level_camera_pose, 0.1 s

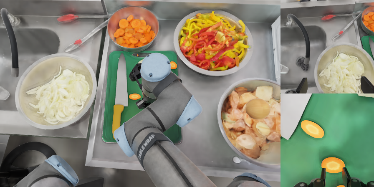R 21 754 231, 0 100 0, 84 0 54, 31. L -424 391 236, 5 88 47, 99 0 -11, 88. Camera 808, -3 94 34, 100 4 0
R505688308500600500584500554031 L394598309505588547599500489088

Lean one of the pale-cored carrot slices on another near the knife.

R506693308500600500584500554057
